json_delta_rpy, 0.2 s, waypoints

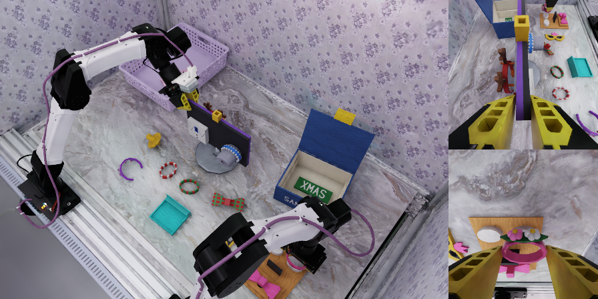R 310 -394 58, -3 -1 -100, 0 -100 1, 60. L 430 112 175, 0 -70 -71, -100 -3 3, 18. Camera -68 -481 1057, 42 38 -82, 67 -74 -1

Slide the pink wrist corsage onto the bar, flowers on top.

{"right": {"position": {"x": 20.0, "y": 22.9, "z": 10.1}, "rotation": {"roll": -9.7, "pitch": -10.8, "yaw": -0.2}, "grip": 0.21}, "left": {"position": {"x": 0.0, "y": 0.1, "z": 0.0}, "rotation": {"roll": -0.1, "pitch": 0.0, "yaw": 0.1}}}
